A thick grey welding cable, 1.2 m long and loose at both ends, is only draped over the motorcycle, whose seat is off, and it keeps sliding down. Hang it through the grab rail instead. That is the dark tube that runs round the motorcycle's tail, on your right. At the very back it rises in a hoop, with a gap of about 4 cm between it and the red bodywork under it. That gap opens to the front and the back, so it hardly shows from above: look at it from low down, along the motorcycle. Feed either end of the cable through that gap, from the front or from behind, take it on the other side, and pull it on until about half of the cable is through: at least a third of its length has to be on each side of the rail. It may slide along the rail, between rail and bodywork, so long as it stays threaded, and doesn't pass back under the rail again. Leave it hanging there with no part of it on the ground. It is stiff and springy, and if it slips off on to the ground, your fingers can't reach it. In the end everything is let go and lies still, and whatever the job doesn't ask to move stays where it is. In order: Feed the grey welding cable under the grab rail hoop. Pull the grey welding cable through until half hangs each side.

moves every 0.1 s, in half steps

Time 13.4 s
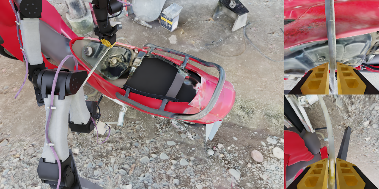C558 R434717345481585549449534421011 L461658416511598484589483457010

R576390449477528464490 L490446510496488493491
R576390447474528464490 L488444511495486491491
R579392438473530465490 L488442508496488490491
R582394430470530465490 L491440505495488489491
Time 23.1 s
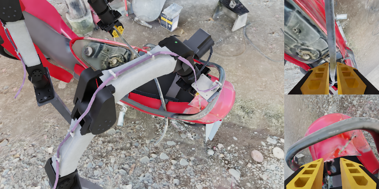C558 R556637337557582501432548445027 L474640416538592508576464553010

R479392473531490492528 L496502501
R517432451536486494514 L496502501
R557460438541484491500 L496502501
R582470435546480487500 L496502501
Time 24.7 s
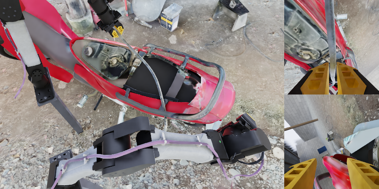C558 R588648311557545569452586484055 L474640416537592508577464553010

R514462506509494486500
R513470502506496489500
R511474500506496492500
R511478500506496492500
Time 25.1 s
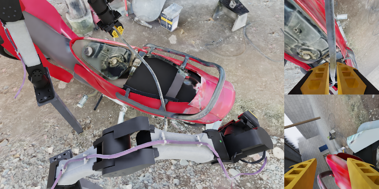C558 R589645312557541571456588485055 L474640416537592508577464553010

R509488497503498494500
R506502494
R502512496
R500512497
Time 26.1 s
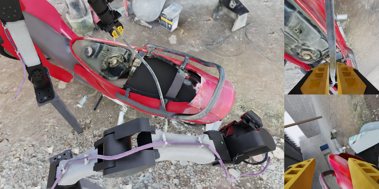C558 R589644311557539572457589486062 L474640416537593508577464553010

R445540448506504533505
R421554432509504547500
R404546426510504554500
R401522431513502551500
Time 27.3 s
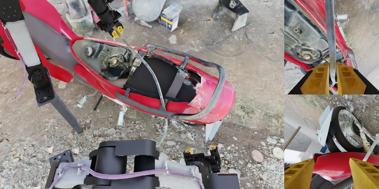C558 R558674294529559576410544500064 L474640416537593508577465553010

R387582509515504568500
R380594510517504573500
R371602518517504575500
R368598524518504577500
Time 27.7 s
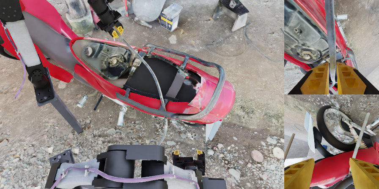C558 R546688295514560579402518504064 L474640416537593508577465553010

R368594538517504575500
R369592551517504573500
R379578552514504567500
R394562554514504558500
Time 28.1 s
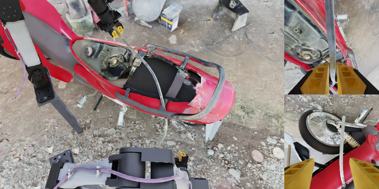C558 R532704299499558582401490507064 L474640416537593508577465553010

R427532539510502540500
R450510523508502528500
R463496513507502521500
R463494510505502520500
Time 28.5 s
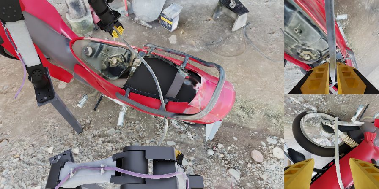C558 R529707302496556583402483507064 L474640416537593508577465553010

R462496512505500520500
R460496510505500520500
R463496510504500518500
R467496506502500517500
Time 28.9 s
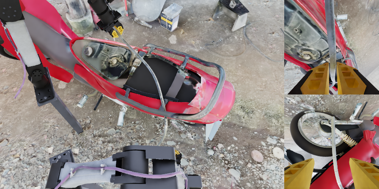C558 R526707303495554584403479507064 L474640416537593508577465553010

R477496505501500513500
R489494503501500507500
R497496500
hold
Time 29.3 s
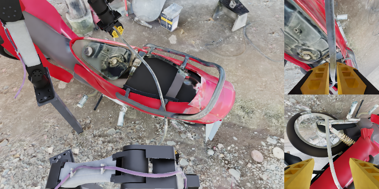C558 R524706303492553584404474507064 L474640416537593508577465553010

hold
R503498500
R504498499
R504498499
R504498499
R504498499
R504498499
R504498499
R508508512
R511518523
R513532543
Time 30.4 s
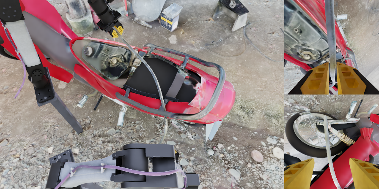C558 R523707305491553584404473507064 L474640416537593508577465553010

R516546557
R515556563
R515558563
R520546550500504494500
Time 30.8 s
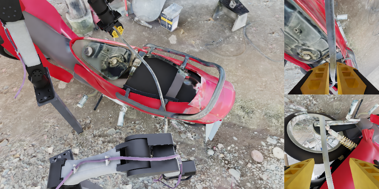C558 R522713315488554584404471505064 L474640416537593508577465553010

R523538542500506492500
R523526525500506492460
R522520512500504492460
R516518502500504494460
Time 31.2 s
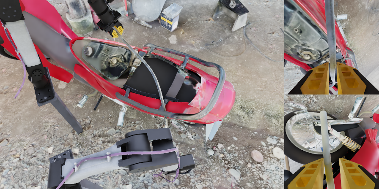C558 R524715319490553584404473506019 L474640416537593508577465553010

R511518500500502494475
R511518500499502496488
R510518499499502496491
R507518499499502499491
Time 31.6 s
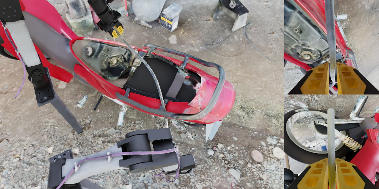C558 R525715319492552585403475506010 L474640416537593508577465553010

R502518496497502500491
R499516496
R494514494494502503491
R496514493494502503491
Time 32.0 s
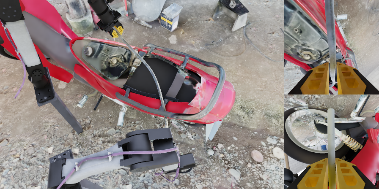C558 R525715320492551585403476505010 L474640416537593508577465553010

R495512491494502503491
R493512493494502503491
R493510493494502503491
R493510493
R493510493
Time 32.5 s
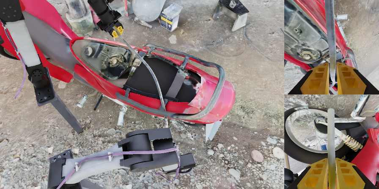C558 R525715320492551586403476505010 L474640416537593508577465553010

R493510493
R494510494
R494510494
R494510494
R494510494
R494510494
R494510494
R494510494
R507510485493500496491 L523496478503508497491
R519510476489502488491 L546492456507514493491
R538510461485502478491 L575486431513522490491
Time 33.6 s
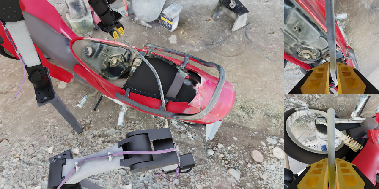C558 R526716320492552585403477506010 L476640413537592510578463551010

R556508446484504468491 L597480413516526485491
R579504433481506457491 L608480408516530482491
R596486436486502447491 L614476414516528479491
R609464454492494436491 L603472437516522479491
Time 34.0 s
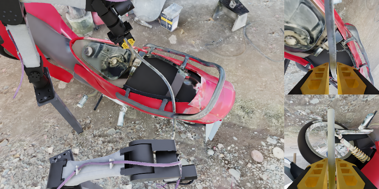C558 R532723306505566575402488517010 L489640397542590508584458535010

R618452462493488429491 L593470450516518479491
R625454466493486426491 L582472458515516481491
R627456465493486426491 L577476459513514482491
R628470463493486426491 L582478452513516482491
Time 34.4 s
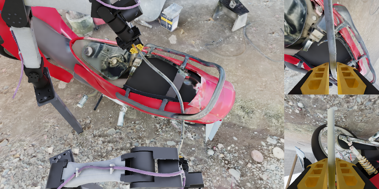C558 R544725297519571568402511516010 L499640389547588509584452526010

R628482463493486429491 L586480445515520481491
R625498469495484431491 L596480436515522478491
R624506473493484432491 L602478430516526476491
R605512486496484438491 L605478430518526475491
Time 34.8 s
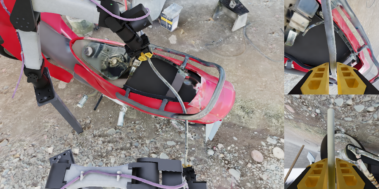C558 R556735288533571562406531515010 L509641380551585509584448516010

R591514497497482442491 L605478428518528475491
R563516517501482449491 L598478429515528475491
R546516531505482453491 L595478432515528475491
R520516547511482462491 L588478433512526475491
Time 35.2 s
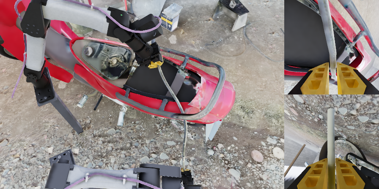C558 R556750286538570560409538514010 L519643371557582509582443504010

R509516558514482465491 L584480437512524478491
R501516574516482468491 L581484437510524479491
R501516585519482468491 L579488435512524480491
R502514586521482469491 L579494433512524480491
